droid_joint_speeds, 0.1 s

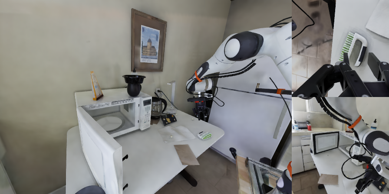R joints -33 36 -19 -101 7 113 48, 354 -429 153, -30 24 -92, 92 -17 -35, 38. Camera 257 463 553, 58 -76 -29, -79 -61 4

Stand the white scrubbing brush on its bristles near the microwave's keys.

[-0.11, 0.29, -0.01, 0.34, 0.10, -0.14, 0.21, 0.57]
